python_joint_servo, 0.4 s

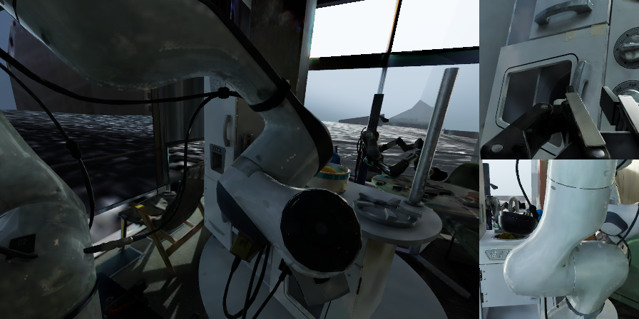R joints -21 -22 -35 -157 67 140 -17, 355 -282 383, 77 18 -61, 63 -15 76, 32. Camera -79 -352 687, 86 46 -24, 48 -88 4
arm.servo_j([-0.362, -0.375, -0.617, -2.733, 1.165, 2.445, -0.305])
arm.gripper.move(0.032)

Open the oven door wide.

arm.servo_j([-0.288, -0.220, -0.655, -2.664, 1.433, 2.493, -0.403])
